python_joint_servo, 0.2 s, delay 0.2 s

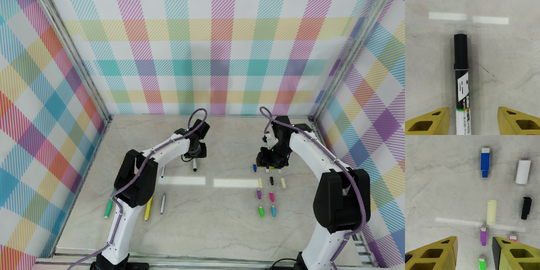R joints 8 107 87 -63 -13 9, 371 -220 120, 10 24 -97, 0 -97 -24, 28. L joints -30 131 106 -42 -10 -31, 476 62 52, 40 -4 -91, 3 -100 6, 39. Camera -80 4 868, 63 3 -77, 3 -100 -2
right.servo_j([0.133, 1.865, 1.526, -1.094, -0.230, 0.152])
right.gripper.move(0.028)
left.servo_j([-0.528, 2.292, 1.849, -0.728, -0.168, -0.536])
left.gripper.move(0.039)

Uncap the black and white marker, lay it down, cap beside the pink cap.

right.servo_j([0.132, 1.859, 1.547, -1.136, -0.249, 0.154])
left.servo_j([-0.531, 2.308, 1.868, -0.770, -0.188, -0.551])
